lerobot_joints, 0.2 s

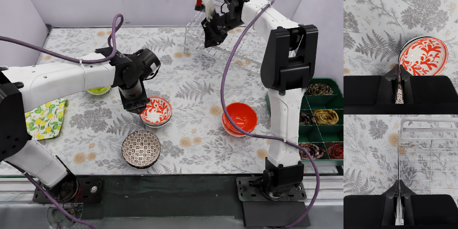R joints 10 133 118 -44 -32 -41, 528 -143 106, 34 59 -73, 86 -50 0, 2. L joints -43 93 67 -51 -14 -57, 240 101 90, 32 5 -95, 27 -96 4, 3. Camera -136 -8 706, 50 0 -87, 0 -100 0
{"right_j1.pos": 9.5, "right_j2.pos": 133.2, "right_j3.pos": 118.4, "right_j4.pos": -44.4, "right_j5.pos": -31.9, "right_j6.pos": -40.6, "right_grip.pos": 3, "left_j1.pos": -42.9, "left_j2.pos": 93.3, "left_j3.pos": 66.7, "left_j4.pos": -51.4, "left_j5.pos": -14.4, "left_j6.pos": -57.3, "left_grip.pos": 3}

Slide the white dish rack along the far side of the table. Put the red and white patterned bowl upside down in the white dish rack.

{"right_j1.pos": 17.5, "right_j2.pos": 133.1, "right_j3.pos": 118.0, "right_j4.pos": -38.5, "right_j5.pos": -27.0, "right_j6.pos": -30.1, "right_grip.pos": 0, "left_j1.pos": -43.0, "left_j2.pos": 93.3, "left_j3.pos": 66.9, "left_j4.pos": -51.7, "left_j5.pos": -14.9, "left_j6.pos": -57.3, "left_grip.pos": 0}
